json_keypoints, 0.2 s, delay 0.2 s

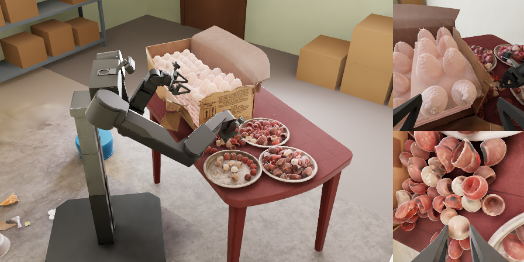R 519 46 62, 1 38 -93, 44 -83 -34, 27. L 360 240 264, 93 1 -37, 0 -100 -1, 99. Camera 172 -1542 1217, 11 82 -56, 99 -13 0
{"right": {"points": [518.2, 0.1, 172.6, 508.6, 65.0, 69.4, 529.4, 26.1, 53.6]}, "left": {"points": [248.4, 238.8, 308.7, 360.0, 180.0, 263.6, 359.5, 299.4, 264.5]}}

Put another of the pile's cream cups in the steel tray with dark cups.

{"right": {"points": [521.1, -3.8, 184.8, 514.3, 60.9, 81.9, 533.0, 26.5, 67.4]}}
